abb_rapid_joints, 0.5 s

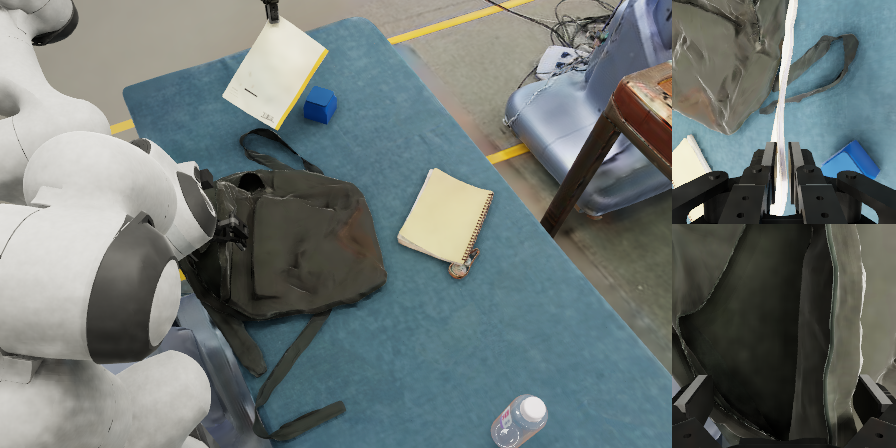R joints 99 -9 -44 -160 -44 154 -21, 221 74 107, 23 -1 -97, 92 -33 22, 85. L joints -91 -80 78 -92 45 74 125, 511 446 293, -15 -52 -84, 2 85 -53, 8. Camera 172 -516 1048, 25 48 -84, 89 -45 0
T_ROB_R: MoveAbsJ [98.6,-9.1,-43.5,-159.7,-44.0,153.9,-20.7], vmax, fine, tool0;
T_ROB_R: g_MoveTo 84.8;
T_ROB_L: MoveAbsJ [-90.8,-79.8,77.6,-92.3,45.2,74.4,124.7], vmax, fine, tool0;
T_ROB_L: g_MoveTo 7.7;

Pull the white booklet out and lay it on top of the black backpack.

T_ROB_R: MoveAbsJ [105.3,-11.6,-46.6,-162.0,-30.0,157.2,-29.6], vmax, fine, tool0;
T_ROB_R: g_MoveTo 85.0;
T_ROB_L: g_MoveTo 0.0;
